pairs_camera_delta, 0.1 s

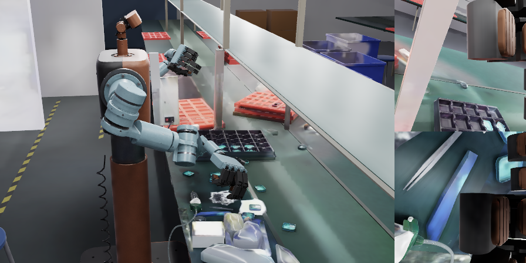R 128 232 1659, -23 95 20, -1 -21 98, 39, tips -73 -73 108, -78 -121 115, -58 -137 114, -14 -81 62, 5 -92 53. L -16 -307 2316, 77 55 32, 46 -13 -88, 59, tips -74 72 109, -83 142 115, -60 152 113, -12 83 61, 8 92 53. Camera 853, 0 -94 -34

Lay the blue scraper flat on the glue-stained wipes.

R: position x=-2 y=+3 z=-8 rotation rx=-1.0 ry=+0.0 rz=-1.5 grip=+3 thumb thumb_x=+0 thumb_y=+0 thumb_z=+0 index index_x=+0 index_y=+1 index_z=+0 middle middle_x=+0 middle_y=+0 middle_z=+0 ring ring_x=+0 ring_y=+0 ring_z=+0 little little_x=+0 little_y=+0 little_z=+0 | L: grip=+2 thumb thumb_x=+0 thumb_y=+0 thumb_z=+0 index index_x=+0 index_y=+0 index_z=+0 middle middle_x=+0 middle_y=+0 middle_z=+0
